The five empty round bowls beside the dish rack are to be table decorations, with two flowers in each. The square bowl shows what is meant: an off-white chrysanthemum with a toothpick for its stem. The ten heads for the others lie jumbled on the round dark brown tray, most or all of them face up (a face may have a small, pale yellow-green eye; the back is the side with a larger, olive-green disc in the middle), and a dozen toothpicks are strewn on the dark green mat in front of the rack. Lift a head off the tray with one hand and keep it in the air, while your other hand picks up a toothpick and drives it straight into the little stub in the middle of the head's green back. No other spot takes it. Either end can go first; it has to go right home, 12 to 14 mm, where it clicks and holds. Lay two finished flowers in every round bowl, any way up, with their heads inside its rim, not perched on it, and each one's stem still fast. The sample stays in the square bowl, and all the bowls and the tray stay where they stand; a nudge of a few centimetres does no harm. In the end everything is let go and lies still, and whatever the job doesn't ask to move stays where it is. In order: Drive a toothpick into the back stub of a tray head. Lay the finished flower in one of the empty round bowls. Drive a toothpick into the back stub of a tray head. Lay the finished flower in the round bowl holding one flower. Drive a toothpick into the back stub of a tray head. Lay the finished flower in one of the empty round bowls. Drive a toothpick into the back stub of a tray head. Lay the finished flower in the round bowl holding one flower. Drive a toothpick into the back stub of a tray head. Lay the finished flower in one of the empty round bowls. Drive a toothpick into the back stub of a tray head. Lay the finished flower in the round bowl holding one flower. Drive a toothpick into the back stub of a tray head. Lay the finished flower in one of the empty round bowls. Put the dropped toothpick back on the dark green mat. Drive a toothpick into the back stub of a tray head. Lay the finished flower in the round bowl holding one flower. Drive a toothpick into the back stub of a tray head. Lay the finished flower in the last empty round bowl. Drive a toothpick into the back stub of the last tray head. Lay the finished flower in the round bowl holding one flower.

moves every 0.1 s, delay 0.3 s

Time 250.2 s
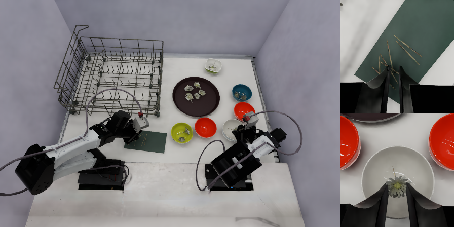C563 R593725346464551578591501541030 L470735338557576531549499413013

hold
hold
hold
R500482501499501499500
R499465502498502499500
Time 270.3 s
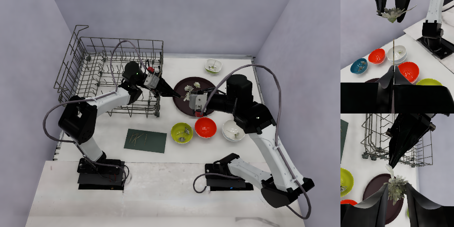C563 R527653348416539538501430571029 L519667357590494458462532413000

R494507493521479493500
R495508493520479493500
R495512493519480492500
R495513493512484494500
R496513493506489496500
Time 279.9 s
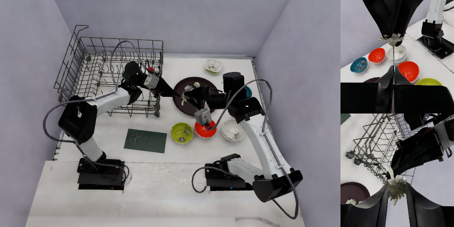C563 R523661352407535514472412538028 L519668358591494458462531413000

R500504502498500499500
R500504501
R500504501
R500503500
R500503500
R501503500
R501503500
R500503500
R500503500
R500503500
R500503499
R500503499
R500503499
R501503499
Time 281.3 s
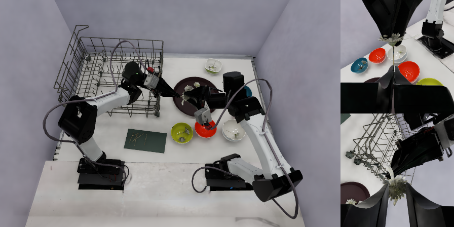C563 R523661352407535514472412538028 L519668358591494458462532413000

R500502499
R500502500
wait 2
R500504501499501499490
R499505502498501499490
R499505502
R500505503
R500505502
R500505502
R500505502
R500505502
R500505502
R500505501
R500507503497501498490
R499509504496501498490
R499509504496501498490
R499508503497501498490
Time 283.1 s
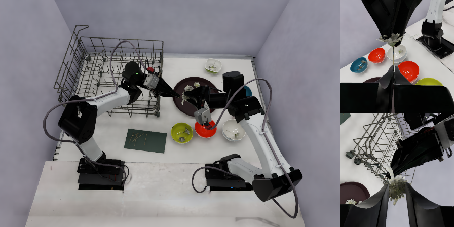C563 R523661352408536513471412537027 L518668358591494458462532413000

R500507502497501498490 L501498498
R500507502497501498490 L501497498
R500507502497501498490 L501497498
R500507502498501498490 L501497498
R500507502498501498490 L501498498
R500507502498501498490 L501498498
R500509503497501498490 L501498498
R499511504496501497490 L501498498
R499511504496501497490 L501498498
R499511504496501497490 L501498498
R500511504496501497490 L501498499
R500511504497501497490 L501498499
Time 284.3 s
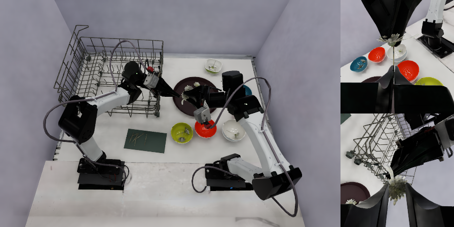C563 R523661353408536513471412538027 L518668358591494459462531413000

R499511503497501497490 L501498499
R500511503497501497490 L501498499
R500511504497502497490 L501498499
R500511503497502498490 L501498499
R499513505496502497490 L501498499
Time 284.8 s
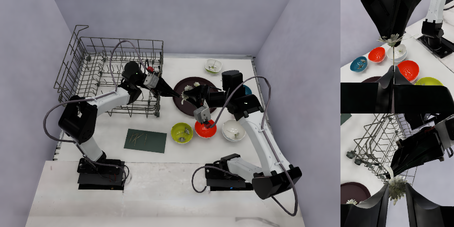C563 R523661353408537512471413539027 L518668358591494459462531413000

R498515506495502496490 L501498499
R499515505495502496490 L501498499
R499515506495502496490 L501498499
R499515506495502497490 L501498499
R499514506495502497490 L501498499
R499515506495502497490 L501498499
R499515505495502497490 L501498499
R499515505495502497490 L501498499
R499515505495502497490 L501498499
R499517506494502496490 L501498499
R498519508493502496490 L501498499
R498519508493502496490 L501498499
R498518508494502496490 L501498499
R498519507494502496490 L500498499
R498519506494502496490 L500498499
R499519506494502496490 L501498499
R499519507494502496490 L501498499
R499519506494502496490 L501498499
R499519507494502496490 L500498499
R500514504496502497505 L500498499
R501509501498501499500 L500498499
R502504498500501500500 L500498499
R503500495502501501500 L500498499
R504498493503501501500 L500498499
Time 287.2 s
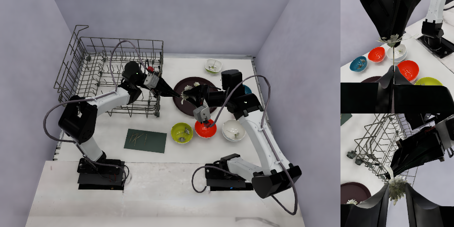C563 R522661353408537512470413539026 L518668358591494459462530412000

R504496493503501502500
R503496494503500502500 L498501503
R502495494503500503500 L497503504
R502497495502500502500 L496503504
R501498496 L497504504
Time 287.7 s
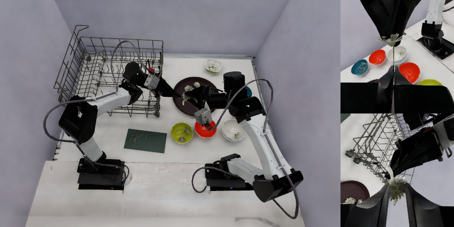C563 R524660351408536514471412537026 L519667357590494457461534414000

R501498497 L497504504498499501500
R501498497 L497504503
R501499497 L498504502
R501499497 L498504502
R501499497 L498504502
R501499497 L498504502
